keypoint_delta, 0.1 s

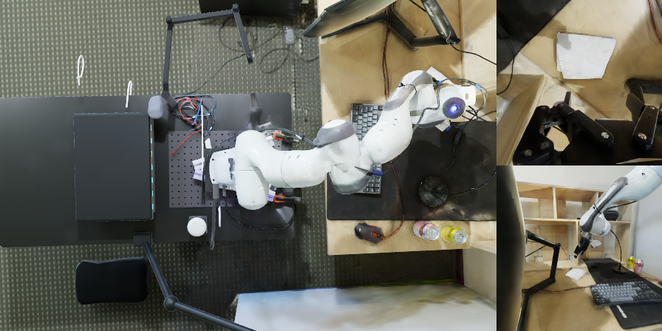R 775 1809 291, 27 90 33, -77 0 63, 88. Camera 1981, 3 100 0, 100 -3 0

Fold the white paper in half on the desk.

R492496497501503494497501503
